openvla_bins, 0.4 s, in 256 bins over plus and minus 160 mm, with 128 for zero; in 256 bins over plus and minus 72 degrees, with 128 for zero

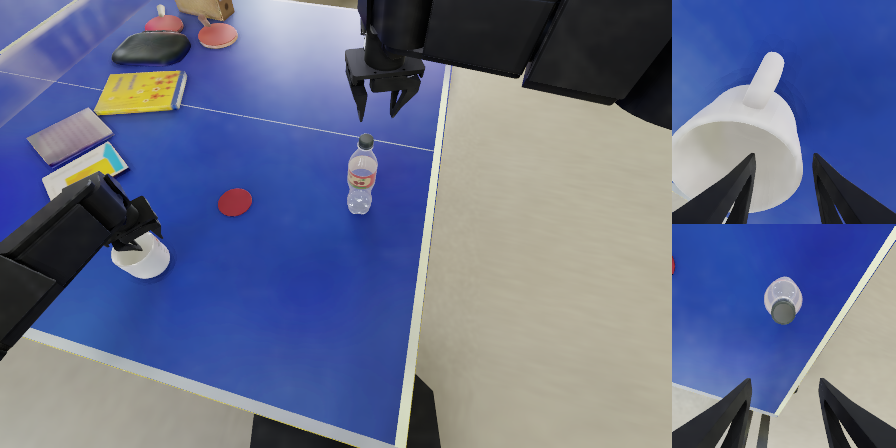R 68 -186 497, 0 50 86, 99 -15 9, 51. L -410 35 654, 1 51 86, 77 -55 32, 44. Base. Camera 668, -1 -50 -86

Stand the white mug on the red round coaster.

128 128 128 128 128 128 132 125 130 130 128 127 128 111 128 128 128
